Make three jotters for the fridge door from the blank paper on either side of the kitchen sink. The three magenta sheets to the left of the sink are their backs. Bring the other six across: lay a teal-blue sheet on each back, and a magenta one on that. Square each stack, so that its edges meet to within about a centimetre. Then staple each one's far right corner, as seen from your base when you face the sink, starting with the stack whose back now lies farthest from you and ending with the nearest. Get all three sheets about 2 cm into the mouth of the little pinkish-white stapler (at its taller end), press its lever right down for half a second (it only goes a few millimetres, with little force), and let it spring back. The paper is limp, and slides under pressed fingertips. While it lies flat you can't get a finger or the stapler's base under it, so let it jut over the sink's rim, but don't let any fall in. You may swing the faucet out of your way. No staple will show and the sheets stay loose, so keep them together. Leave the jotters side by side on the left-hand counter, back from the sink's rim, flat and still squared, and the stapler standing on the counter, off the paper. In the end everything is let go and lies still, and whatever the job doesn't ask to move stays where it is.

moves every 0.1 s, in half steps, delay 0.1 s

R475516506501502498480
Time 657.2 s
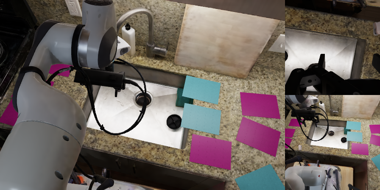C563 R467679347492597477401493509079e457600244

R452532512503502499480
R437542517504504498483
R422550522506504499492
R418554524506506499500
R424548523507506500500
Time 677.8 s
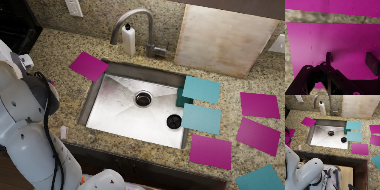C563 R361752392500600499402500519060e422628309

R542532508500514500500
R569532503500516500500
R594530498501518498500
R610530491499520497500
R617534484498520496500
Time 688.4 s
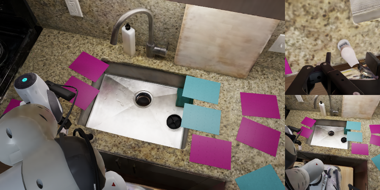C563 R412736340501600497590498457060e459599261

R507492467505442503500e523500453
R506492468507446504500e522502455
R505494473508452503500e520502458
R504494474506456502500e520502461
R505494477505462503500e519502462
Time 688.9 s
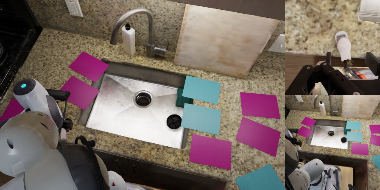C563 R413736335501600497599498488060e461598257

R504494479505466503500e518502464
R505494482507472504500e517502466
R504494486507478504500e516502467
R503492488507482504500e515502469
R503492492507488504500e513502473
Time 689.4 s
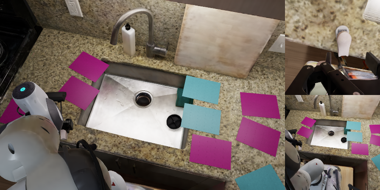C563 R413737333502600497600499504060e462599255

R502492494507492504500
R500494496505494503500
R500494496505494503500
R500494496505496503500
R502496497505498503500
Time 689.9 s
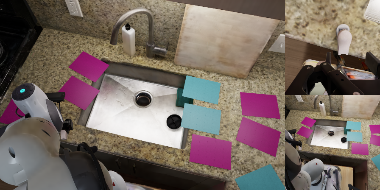C563 R413736332501600498600499508060e463599254

R503498499
R503500502
R502500504
R502502504
R499502502
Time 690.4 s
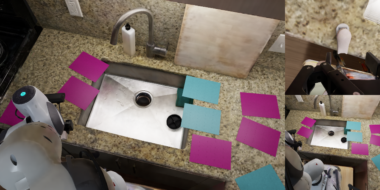C563 R414736331500600501600500509060e464599251

hold
R497502501
R497502501
hold
hold
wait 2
